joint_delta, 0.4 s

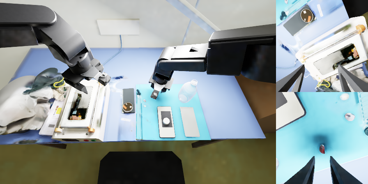R joints -68 15 105 -71 20 64 -4, 552 -86 41, 1 0 -100, 43 90 0, 28. L joints 86 -44 -105 101 56 -58 -55, 470 191 214, -4 -3 -100, -86 52 2, 63. Torso joints 62. Base. Camera 221 25 587, 50 -1 -86, -1 -100 0

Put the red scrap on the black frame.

R504499503505504495498501 L508485502500504480508501 B500500500
